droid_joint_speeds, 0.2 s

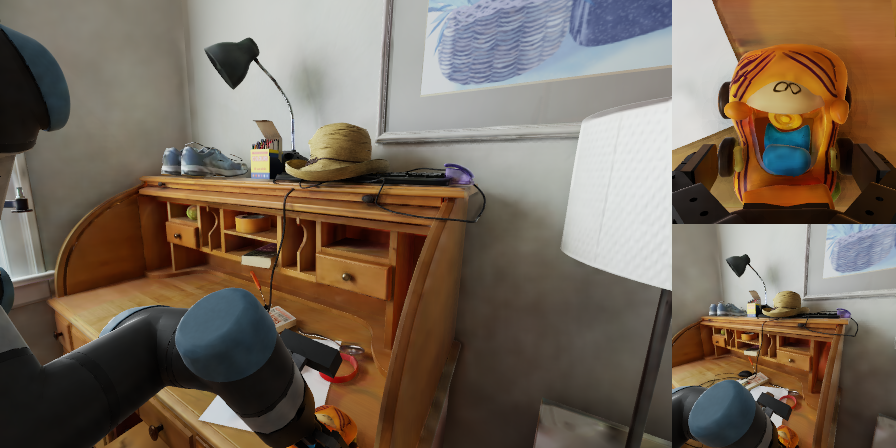R joints -255 -54 104 -147 -64 -74, 393 -548 50, 45 0 -89, 0 -100 0, 83. Camera 124 -753 444, 83 52 -18, 53 -85 1

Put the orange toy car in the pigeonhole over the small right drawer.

[0.00, 0.00, 0.00, 0.00, 0.00, 0.00, 0.49]
